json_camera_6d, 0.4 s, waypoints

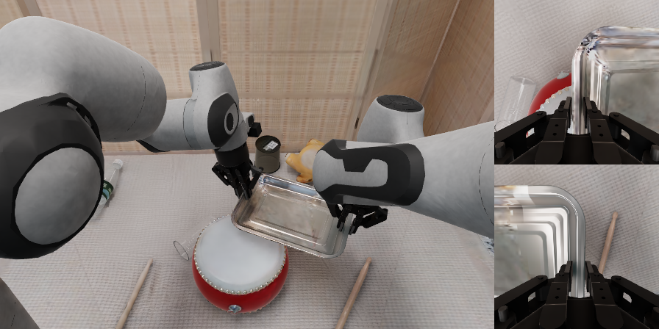R 226 137 754, -4 71 70, 92 30 -26, 15. L -9 68 833, 20 78 59, 89 10 -44, 14. Camera 834, -1 -72 -69
{"right": {"position": [0.226, 0.137, 0.754], "rotation": [0.392, -0.632, 0.669, 0.919, 0.300, -0.255], "gripper": 0.015}, "left": {"position": [-0.009, 0.068, 0.833], "rotation": [0.398, -0.618, 0.678, 0.894, 0.097, -0.437], "gripper": 0.014}}

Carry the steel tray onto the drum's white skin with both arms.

{"right": {"position": [0.167, 0.140, 0.760], "rotation": [0.166, -0.682, 0.712, 0.984, 0.157, -0.079], "gripper": 0.000}, "left": {"position": [-0.082, 0.111, 0.794], "rotation": [0.174, -0.683, 0.709, 0.961, -0.040, -0.274], "gripper": 0.000}}
